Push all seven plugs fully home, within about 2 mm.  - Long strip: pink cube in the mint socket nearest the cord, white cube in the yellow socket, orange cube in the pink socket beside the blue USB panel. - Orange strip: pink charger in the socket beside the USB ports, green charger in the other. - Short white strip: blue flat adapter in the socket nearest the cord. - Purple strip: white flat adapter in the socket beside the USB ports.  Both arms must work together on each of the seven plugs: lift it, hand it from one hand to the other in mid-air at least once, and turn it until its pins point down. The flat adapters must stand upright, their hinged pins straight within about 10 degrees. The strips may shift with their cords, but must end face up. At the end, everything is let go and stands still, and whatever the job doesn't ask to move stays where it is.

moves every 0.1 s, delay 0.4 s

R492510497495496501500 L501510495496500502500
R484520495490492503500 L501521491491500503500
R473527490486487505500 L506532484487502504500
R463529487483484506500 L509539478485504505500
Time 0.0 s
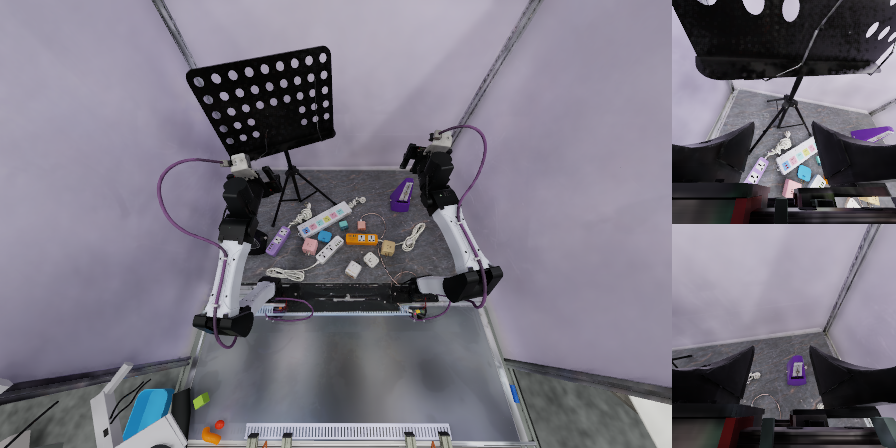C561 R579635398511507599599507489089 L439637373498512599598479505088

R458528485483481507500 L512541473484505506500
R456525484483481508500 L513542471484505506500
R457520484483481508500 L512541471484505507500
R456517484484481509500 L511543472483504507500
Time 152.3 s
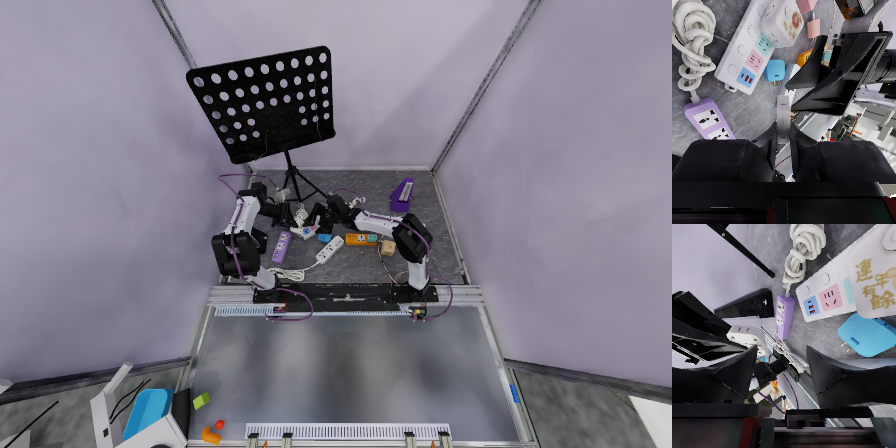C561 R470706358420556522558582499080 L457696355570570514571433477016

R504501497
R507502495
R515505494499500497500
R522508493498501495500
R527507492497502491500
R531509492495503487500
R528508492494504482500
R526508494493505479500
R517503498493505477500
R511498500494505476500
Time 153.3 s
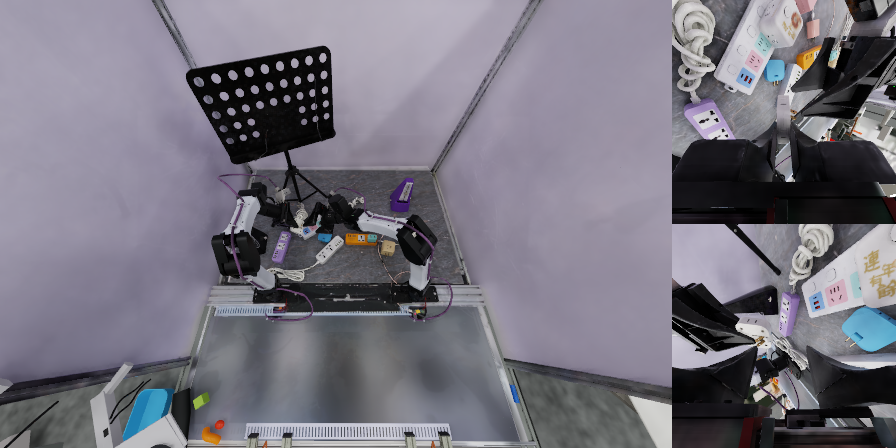C561 R471701356419554522555583500080 L457696355570570514571433477016

R502500500496503479500
R498514501496502481500
R503538501494502481500
R508551502493502481500
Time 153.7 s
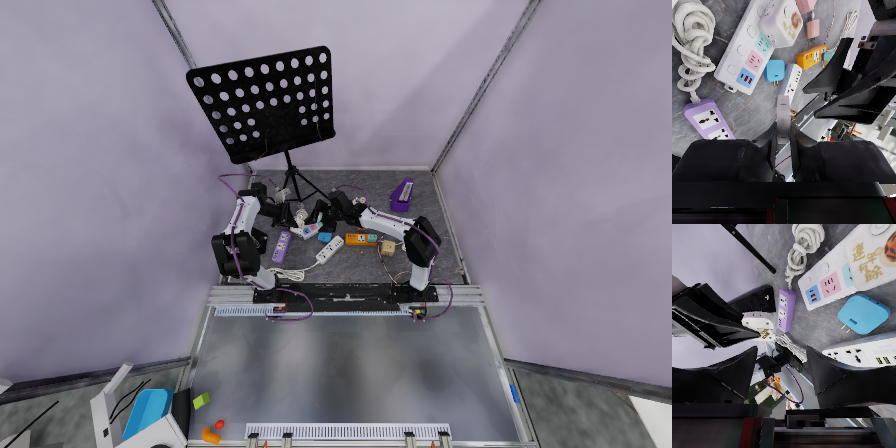C561 R473695356424561523562578496080 L457696355570570514571433477016

R512550502493502482500
R512541503495502485500
R511532503497502487500
R511529502498502489500
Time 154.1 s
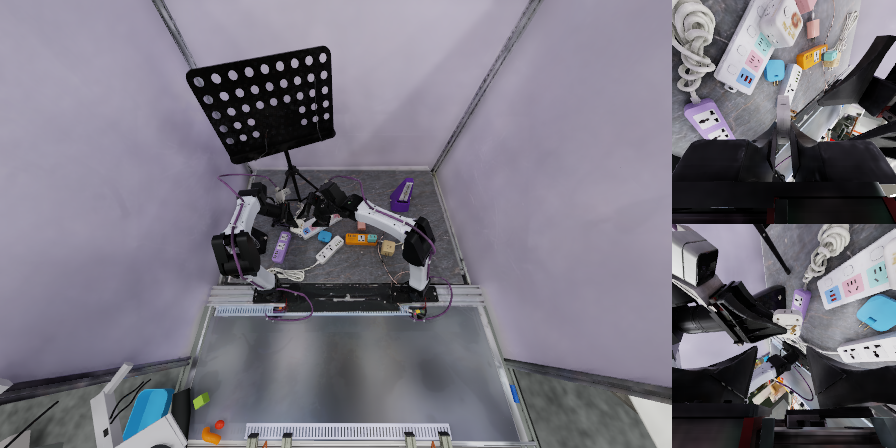C561 R468686356426563523565576497080 L457696355570570514571433477016

R511528502497502489500
R511528502497501489500
R511528503497502489500
R510527502497501490500
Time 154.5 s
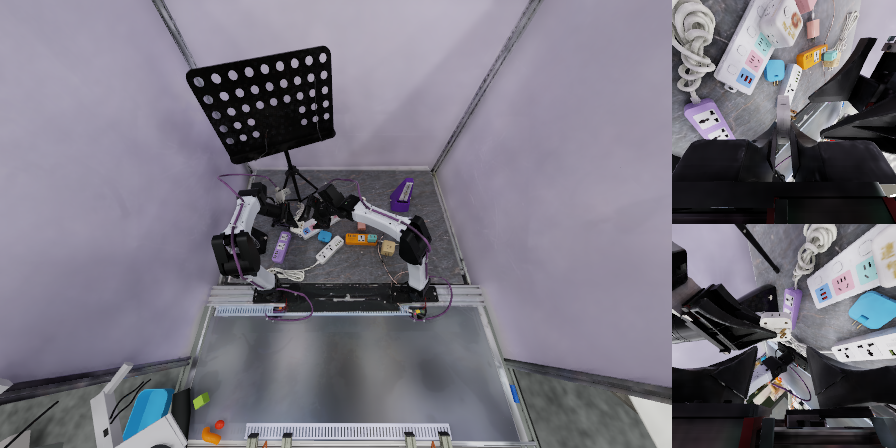C561 R468690356429567522568573495080 L457696355570570514571433477016

R509521502498501492500
R507512501499500495500
R504503500
R501498500
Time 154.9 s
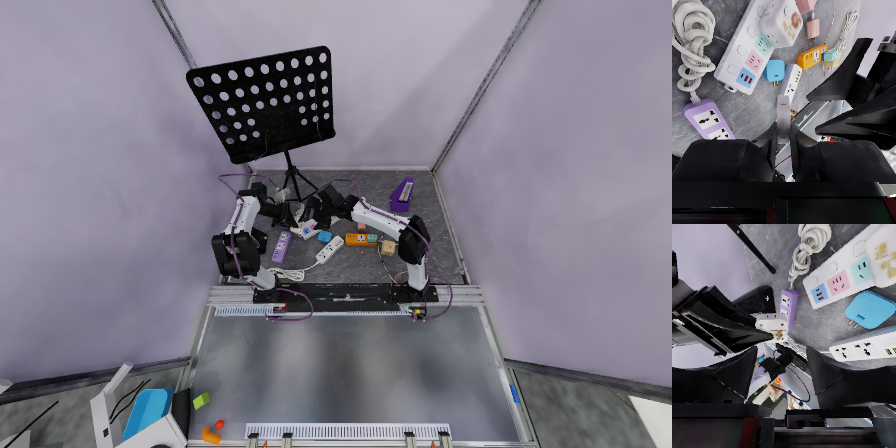C561 R469693356432570522571570494080 L457696355570570514571433477016

R500497500
R499497500
R499496500
R499496500
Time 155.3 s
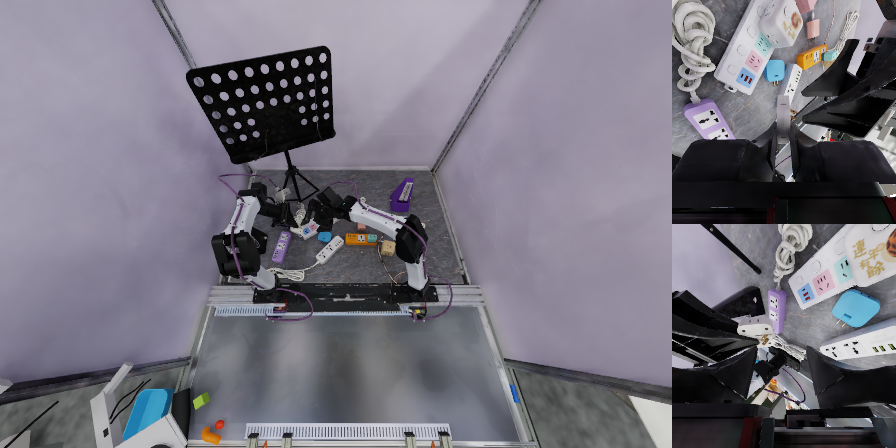C561 R471698355437575521575565493080 L457696355570570514571433477016

R499497500
R499497501
R499497500
R499497501
R499497501
R499497501
R499497501
R499497501
R499497501
R500498501
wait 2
R498500503
R496501505501501501500
R497501505
R496505504
R496509503
R495511503
R495514503
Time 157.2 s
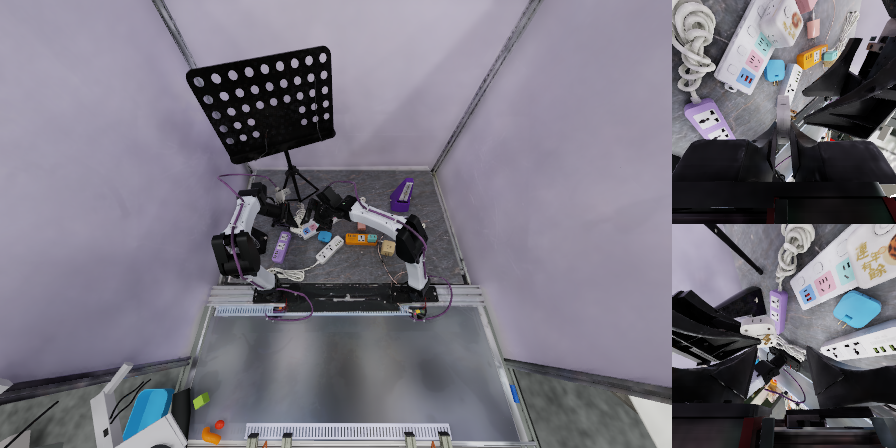C561 R470697356436574521574566493080 L457696355570570514571433477016

R495515502498500498500
R495517502498500497500
R496515501498500497500
R498515499498500497500
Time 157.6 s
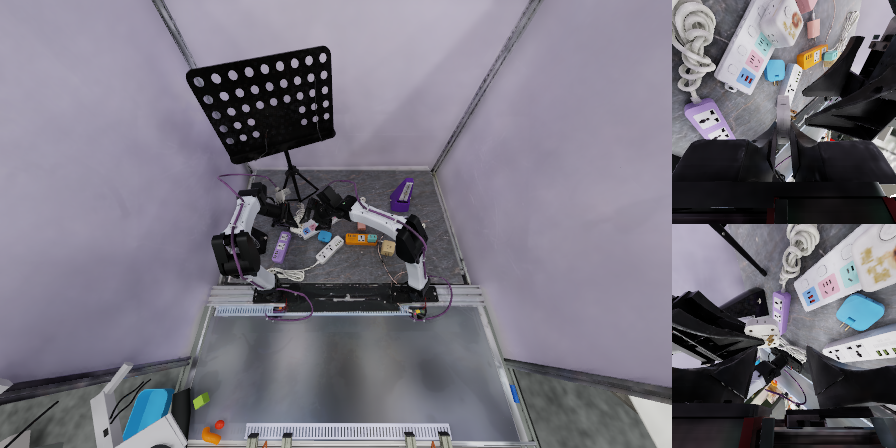C561 R469696357435573522573568494080 L457696355570570514571433477016

R499514499498500497500
R500514499498500497500
R500514499498500497500
R500514499498500497500
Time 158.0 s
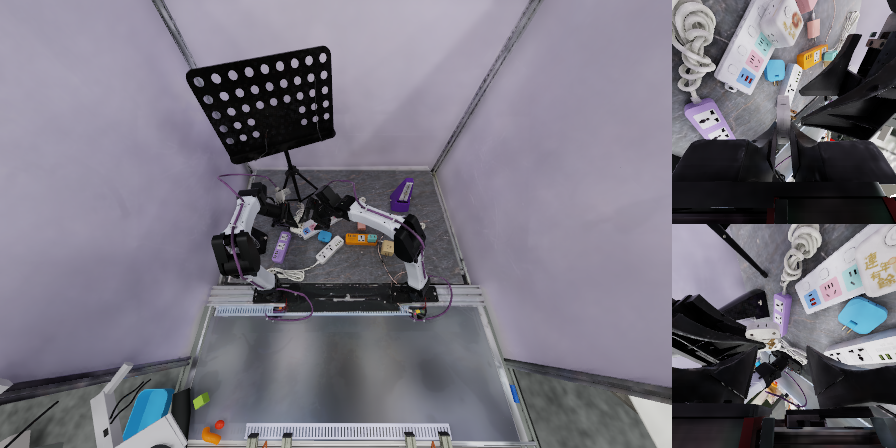C561 R468697358435572522573568494080 L457696355570570514571433477016

R500513499498500497500
R500509499
R501504499
hold
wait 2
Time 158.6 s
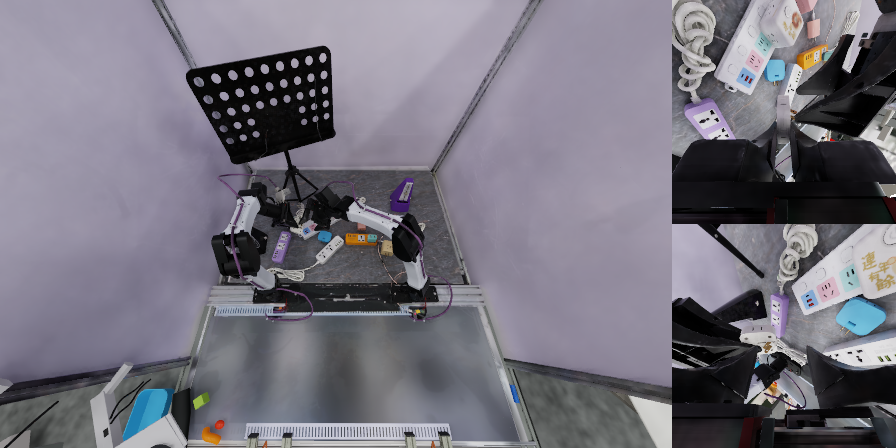C561 R468700358436574521574566493080 L457696355570570514571433477016

hold
hold
hold
hold
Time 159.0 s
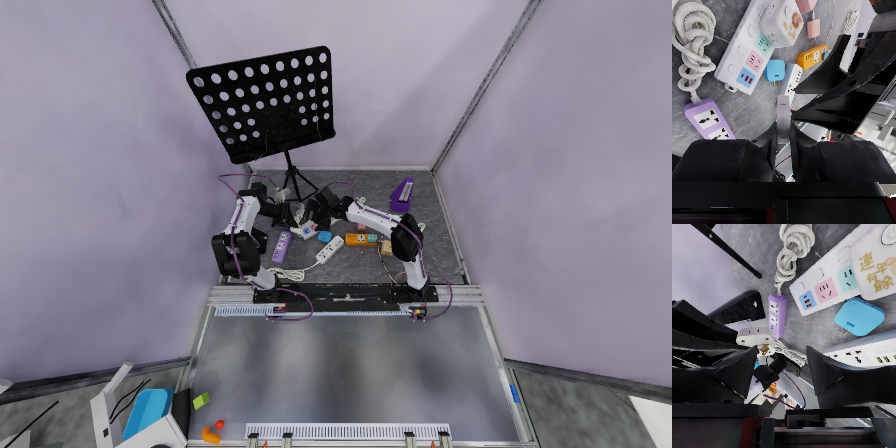C561 R468701358437574521575566493080 L457696355570570514571433477016

hold
hold
hold
hold
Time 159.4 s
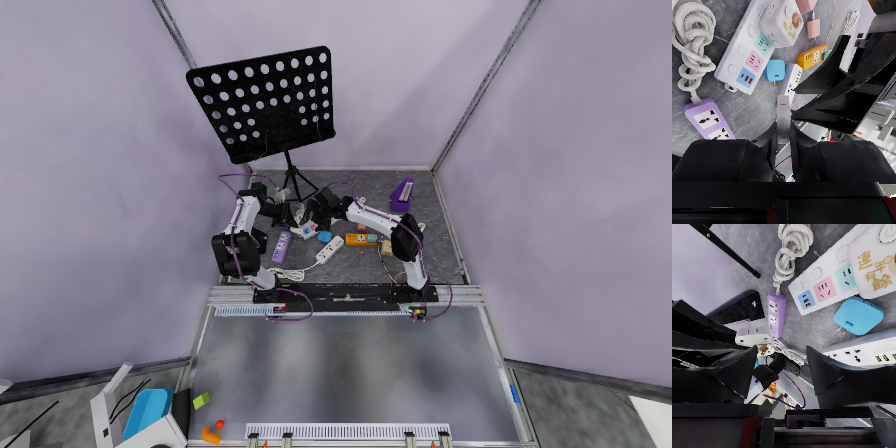C561 R468701358437575521575565493080 L457696355570570514571433477016

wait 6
R500499500500500502500
R500499499
R502501499
R503502499
R506504499
R508505498
R508505498
R507505498
R507505499
R508506499
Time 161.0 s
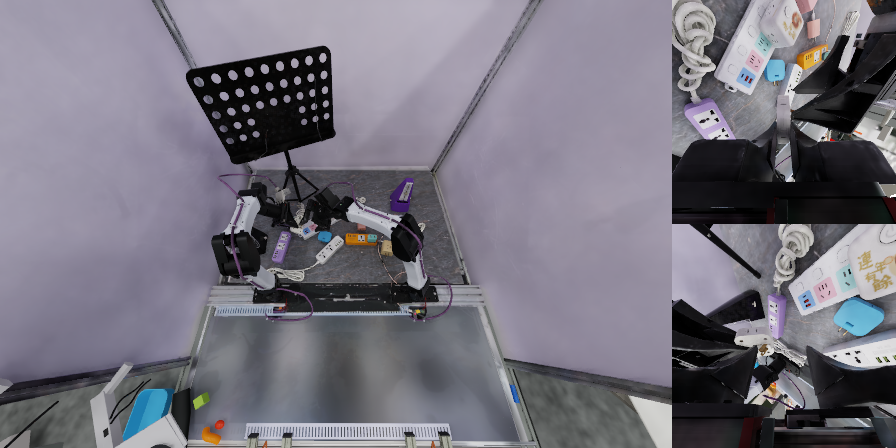C561 R468701358437574521575566493080 L457696355570570514571433477016

R509508499500500500500
R511509499
R512510499
R513512499
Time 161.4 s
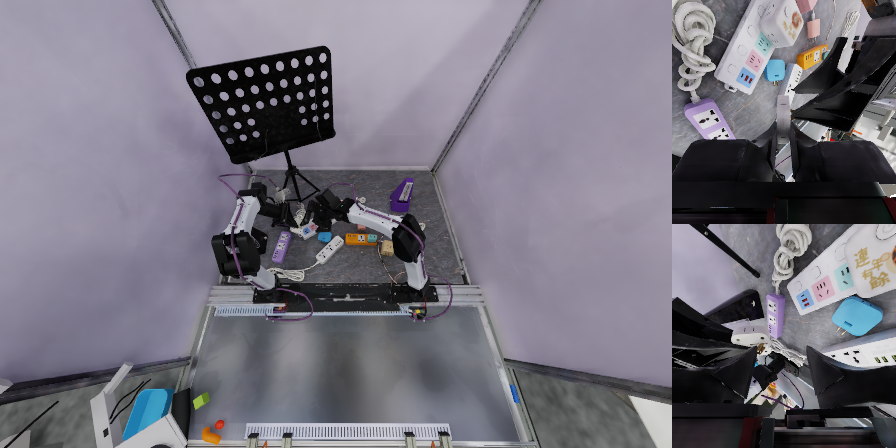C561 R469702357436574522574567494080 L457696355570570513571433477016

R514514499
R514515499498500497500
R515516499497500497500
R516517499497500496500
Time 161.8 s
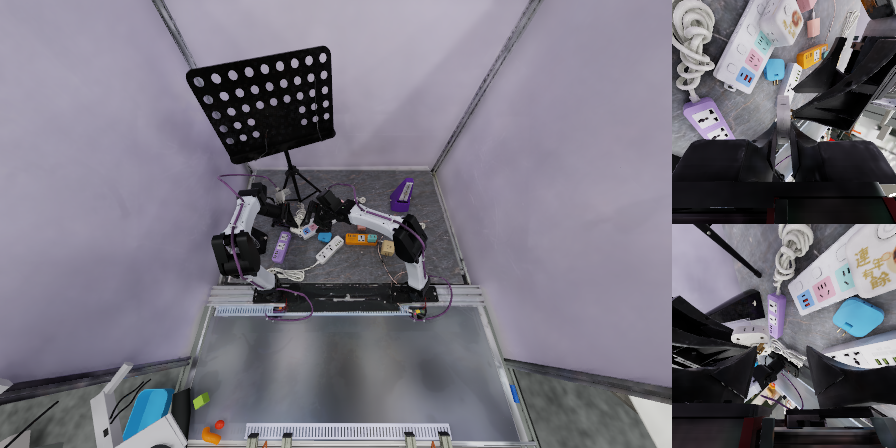C561 R469702357435572523573568494080 L457696355570570513571433477016

R516517499497500496500
R515517499497500495500
R515517499497500495500
R515516499497500495500
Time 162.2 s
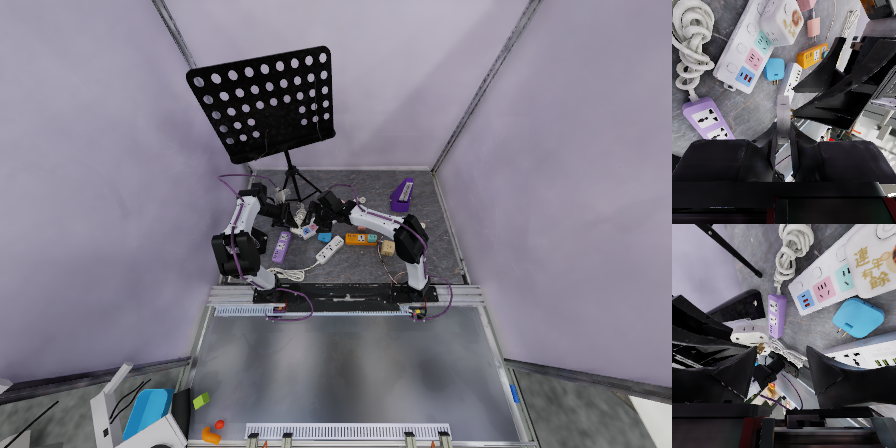C561 R470702357434571523572569495080 L457696355570570513571433478016

R515516499497500495500
R515516499497500495500
R513516499497500495500
R510514499498500495500
R507511498499500496500
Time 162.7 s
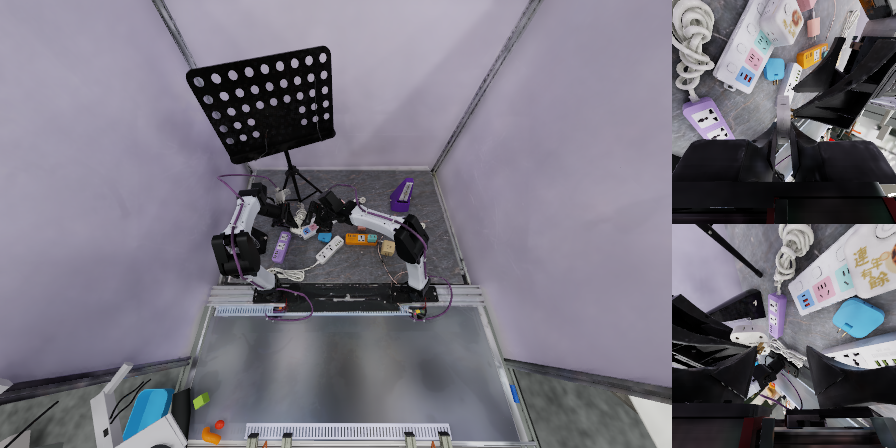C561 R470702357433571523572569495080 L457696355570570513571433478016

R505509498499500497500
R503507498
R501503499
hold
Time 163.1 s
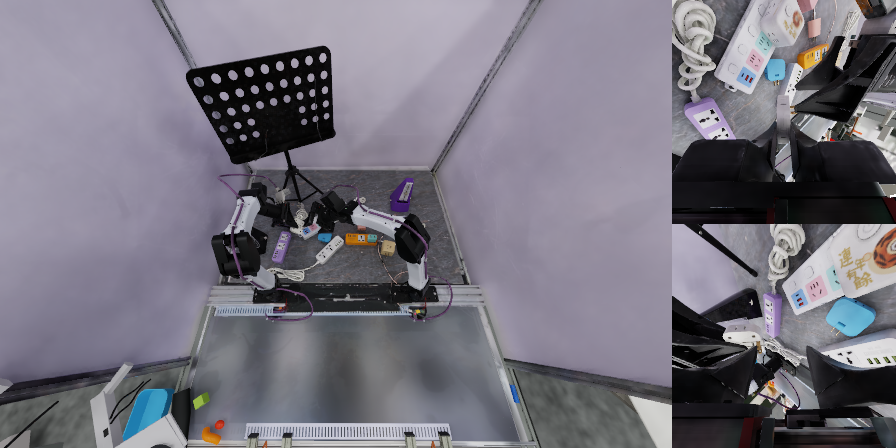C561 R472704357434572521573568494080 L457697355570570513571434477016

R498500500
R497498500
R496497501
R495497501
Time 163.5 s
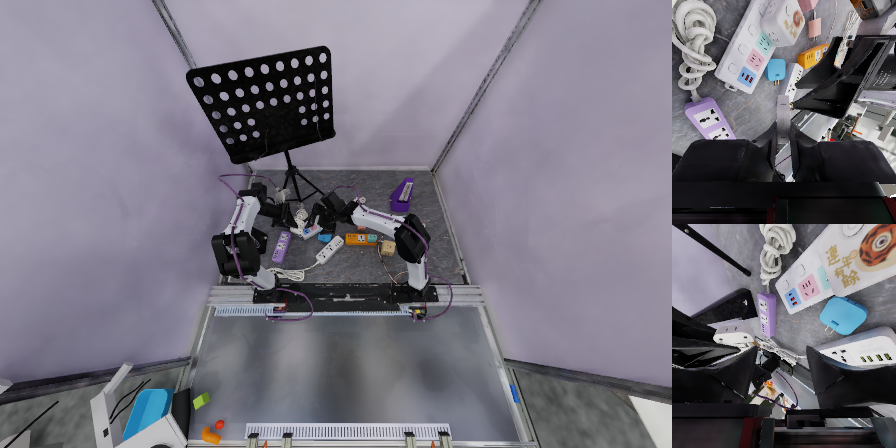C561 R474706356436574520575566493080 L457697355570571513571434477016

R495497501
R495496501
R496497501
R496497502
R496497502
R496497502
R497497501
R498498501
hold
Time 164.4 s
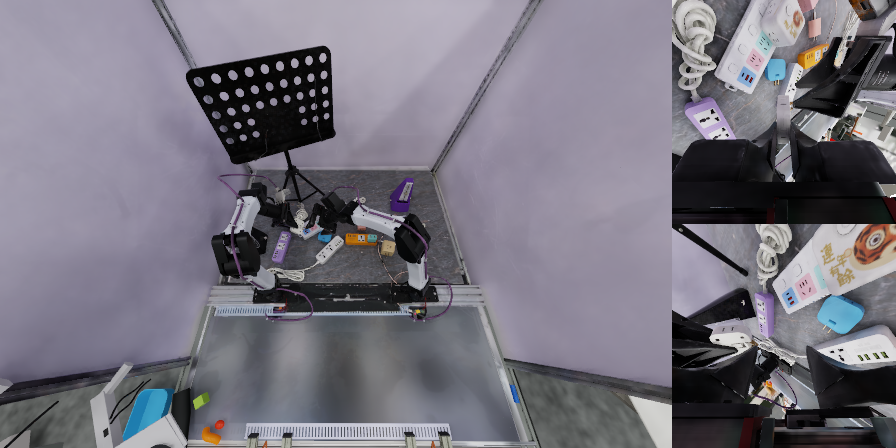C561 R475707356437575520576565493080 L457697355570570513571434477016

hold
hold
hold
R499501501
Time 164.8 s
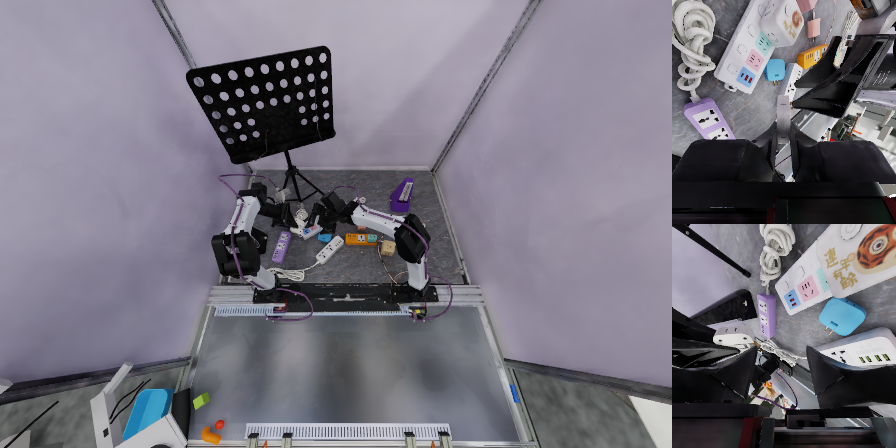C561 R474706357436574521575566493080 L457697355570570513571433477016

R499502501500500501500
R499504502
R500506501
R500509500
R501512499
R500511499
R500512499498500498500
R501512499
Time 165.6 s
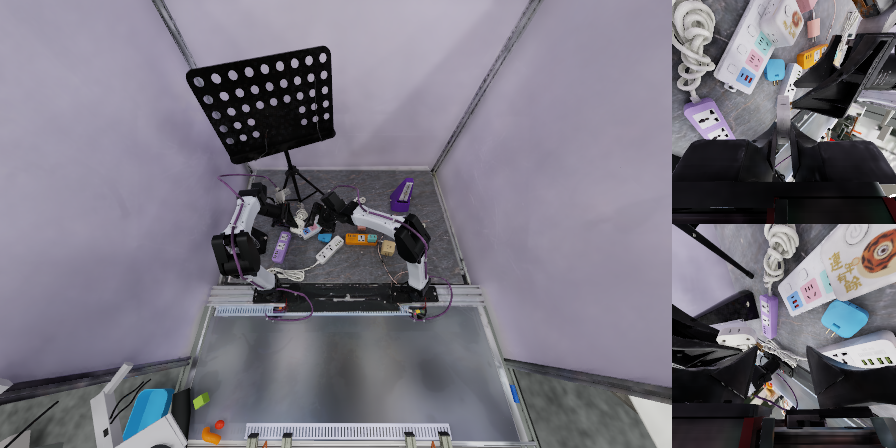C561 R473706357435573522574567494080 L457697355570570513571433477016

R501513499498500498500
R501512499498500498500
R500513499498500498500
R501513499498500498500
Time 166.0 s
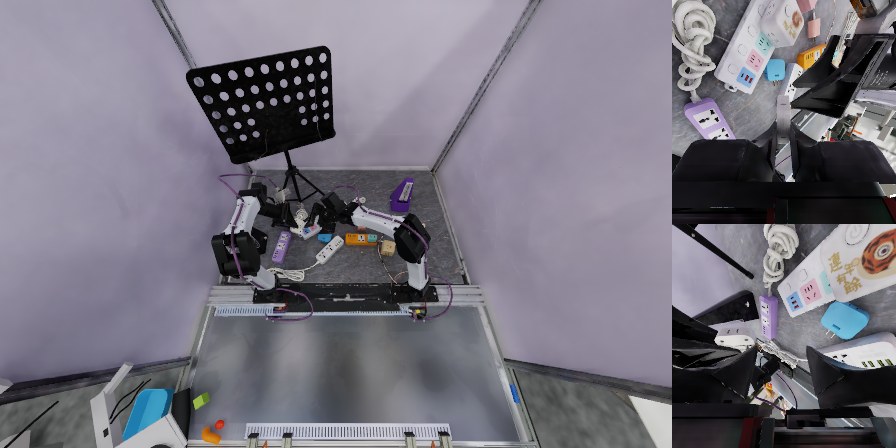C561 R473707357435572523573568495080 L457697355570570513571433477016

R501513499498500498500
R501513499498500497500
R501513499498500497500
R501512499498500497500
R502511499498500498500
R502509498498500498500
R503505498
R503503498
R503502498
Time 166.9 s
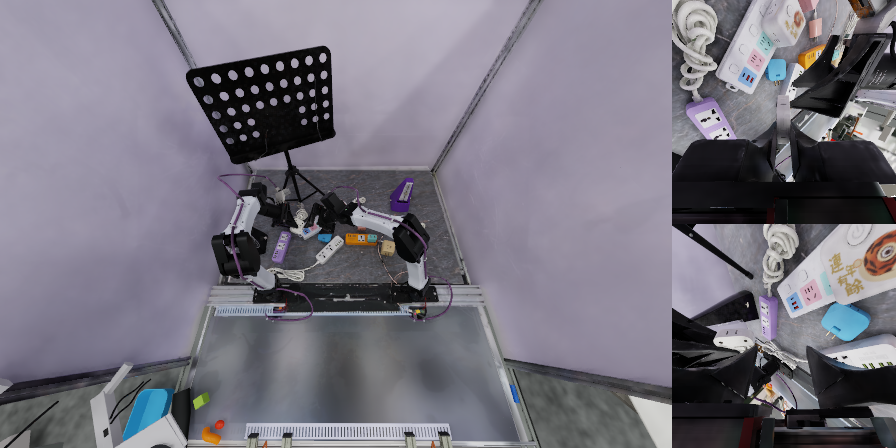C561 R473708357435573522573568494080 L456697355569571513572434477016

R502502497
R502502497
R502502498
R503502499
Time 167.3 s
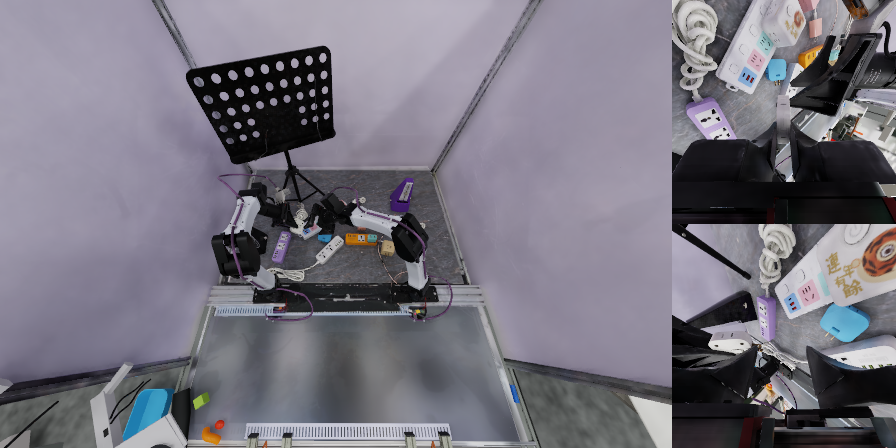C561 R473709357435573522574567494080 L456697355569571513572434477016

R501500499
hold
R499497500
R499497501
R499497501
R499497501
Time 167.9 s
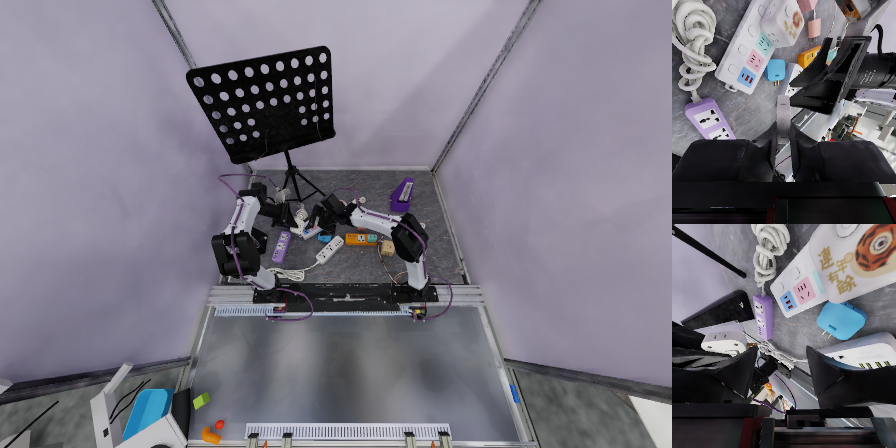C561 R474710357437575521575566493080 L457697355570570513571434477016

R499497501
R499497501
R499497501
R503496499500500500500 L500500500
R506494497500499499500 L500500501501500500490
R513491495499500498500 L497503501501501501490
R520489494499501497500 L493506501502501503490
R527485494499504494500 L484513501500499507490
R530477497500507493500 L475521501498497512490
R525476500500510489500 L468524497498496520490
R520482501499512485500 L465526492498496527490
R514489502499513481500 L464525488499497532490
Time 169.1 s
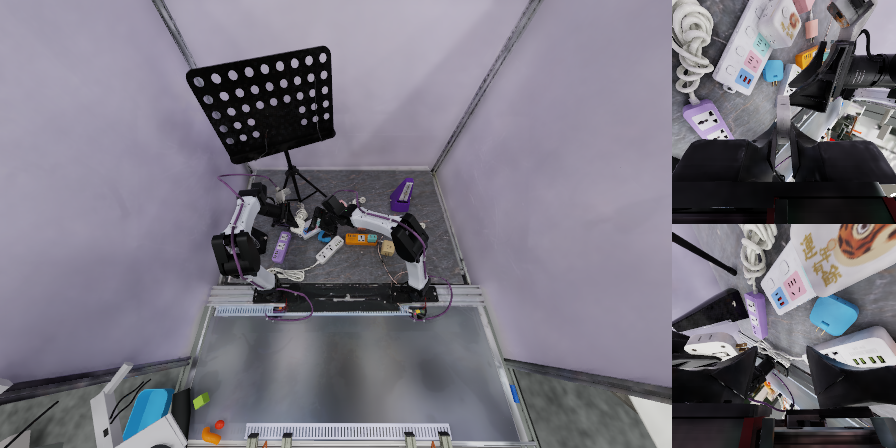C561 R477713354440578518578562490080 L457696355571569514570433476016

R508493503500513479500 L463520487501497535490
R506503500500512476500 L463515487502497537490
R509512497499512473500 L463515487502496537490
R513512498500512472500 L462516487501495537490
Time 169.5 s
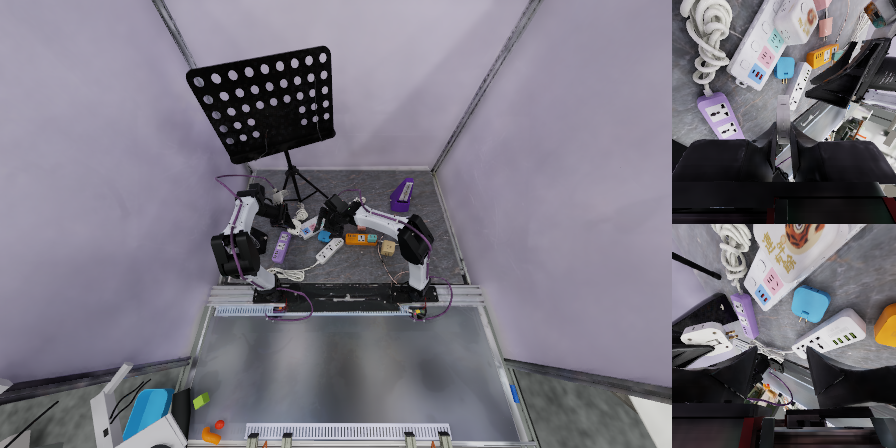C561 R484711354451585520584552483080 L452700355564576514577440479016

R515509500502512472500 L460516488501494537490
R513505500504511473500 L460514493504494536490
R512504500505509473500 L461513498507494535490
R508506502505507479500 L467517499506494529490
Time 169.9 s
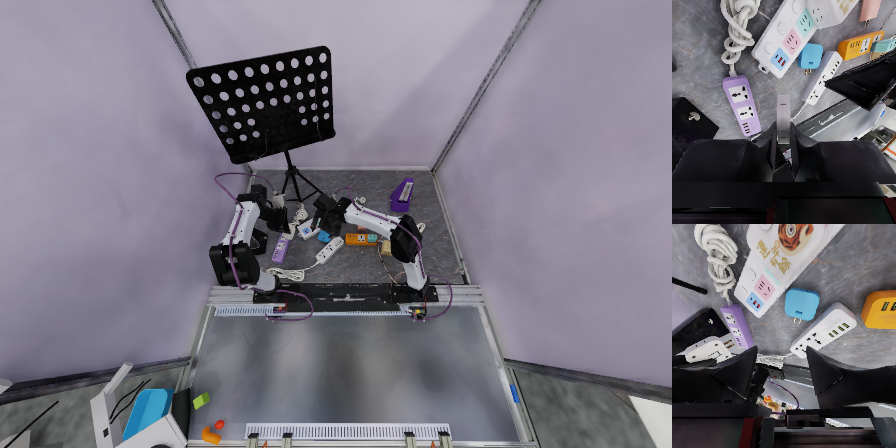C561 R483712354472593524591534476080 L446702350543589516589461478016

R507507503505505484500 L473520501504495524490
R508506504504504489500 L478521502503496519490
R504501506505503492500 L481519503502496516490
R501498507505502495500 L482515503503496514490
